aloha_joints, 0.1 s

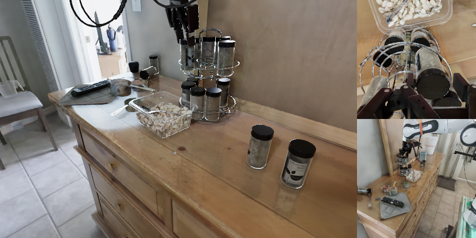R joints -7 25 -1 -79 -2 116 7, 732 -109 229, 18 -5 -98, 24 97 0, 57. Camera 283 -586 332, 58 66 -48, 75 -66 -2
[-0.125, 0.442, -0.020, -1.378, -0.029, 2.017, 0.127, 0.65]

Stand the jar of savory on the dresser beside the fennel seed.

[-0.128, 0.445, -0.019, -1.382, -0.028, 2.043, 0.117, 0.18]
